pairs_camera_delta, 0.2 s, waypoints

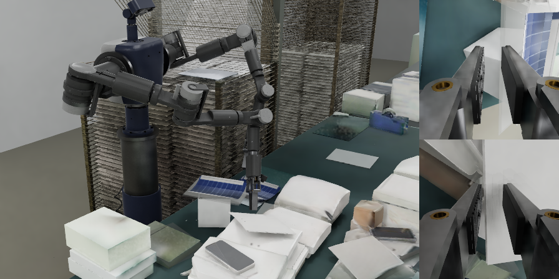R 165 252 1725, -2 99 -16, 22 -15 -96, 18. L 153 111 1945, -23 90 -38, -25 -43 -87, 14. Camera 951, 0 -94 -34

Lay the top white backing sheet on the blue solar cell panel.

R: position x=-1 y=+1 z=+3 rotation rx=+0.6 ry=+0.2 rz=+0.4 grip=+1 | L: position x=+0 y=+0 z=+0 rotation rx=+0.1 ry=+0.0 rz=-0.1 grip=+1
